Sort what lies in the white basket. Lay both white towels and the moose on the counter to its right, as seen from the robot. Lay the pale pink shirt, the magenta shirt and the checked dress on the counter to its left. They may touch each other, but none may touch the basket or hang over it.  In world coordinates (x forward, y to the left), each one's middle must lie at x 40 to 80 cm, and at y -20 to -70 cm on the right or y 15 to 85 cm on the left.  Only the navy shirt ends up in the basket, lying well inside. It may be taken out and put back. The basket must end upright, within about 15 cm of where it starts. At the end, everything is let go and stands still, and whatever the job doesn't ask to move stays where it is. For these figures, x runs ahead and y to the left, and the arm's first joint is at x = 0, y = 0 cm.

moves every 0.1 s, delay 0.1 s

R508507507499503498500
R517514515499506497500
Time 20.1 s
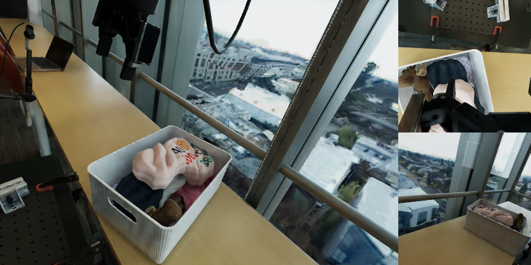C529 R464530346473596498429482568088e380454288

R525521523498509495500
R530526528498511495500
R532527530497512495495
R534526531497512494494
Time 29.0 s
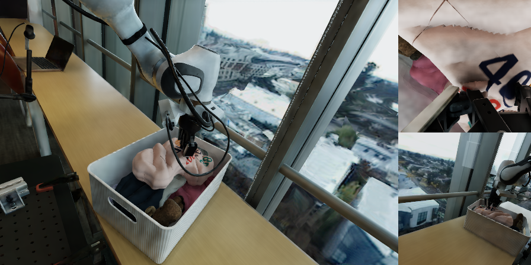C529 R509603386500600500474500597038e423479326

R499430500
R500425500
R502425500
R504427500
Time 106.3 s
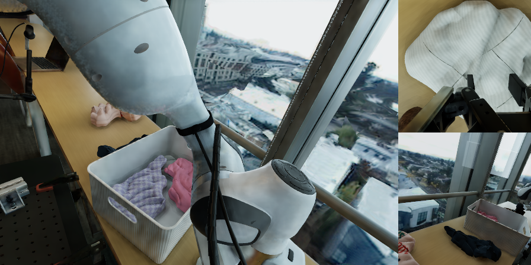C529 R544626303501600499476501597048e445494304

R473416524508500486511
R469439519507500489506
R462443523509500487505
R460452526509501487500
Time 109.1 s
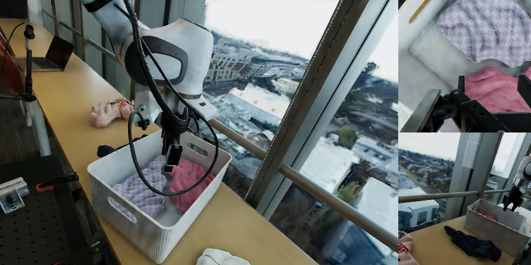C529 R496592360496600500476499597067e409464311

R485504509
R486504508
R486504508
R488503506
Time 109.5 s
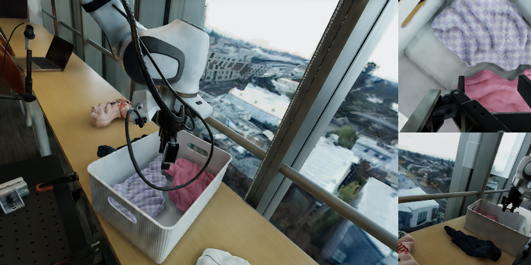C529 R494592363496600500476499597067e409464312

R490503504
R492502502
R493502501
R493502501
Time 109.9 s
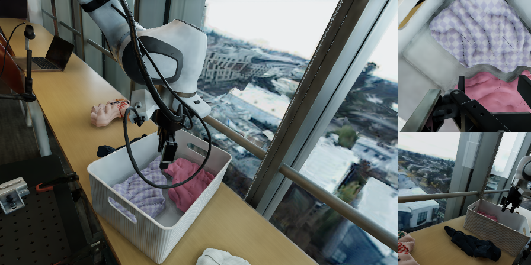C529 R493593364495600500476499597067e409464312

R493502501
R494501501
R496500501
R498499500
R499497499
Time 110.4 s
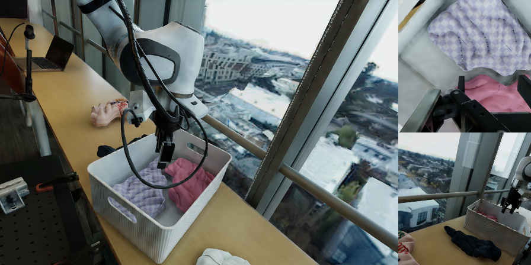C529 R491594364495600500475499597067e409464312

R500496498
R500496498
R500497499
hold
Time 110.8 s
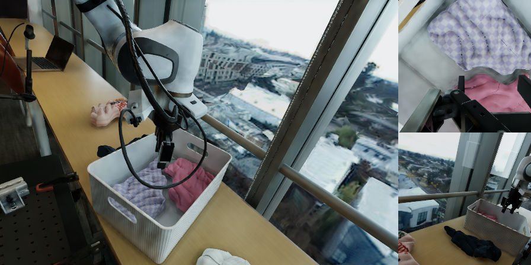C529 R491593364496600500475499597067e408464311

hold
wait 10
R497514500
R493528501
R489541501500501499500
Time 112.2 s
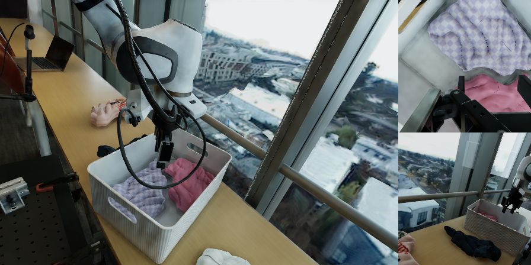C529 R491593364496600500475499597067e408464311

R486549502500502499500
R485552503500503499500
R486551504500503498500
R487550505500503498500
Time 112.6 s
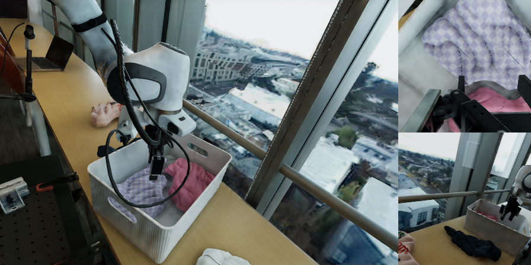C529 R487606363497600500476499597067e412466315

R489548505500502498500
R492535504
R496532504
R499528503
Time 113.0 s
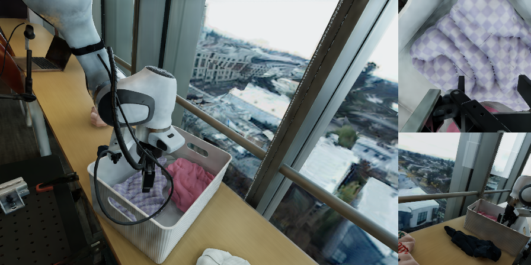C529 R483619364498600499477500597067e416471319

R500526504
R501522504
R501520504
R503517505
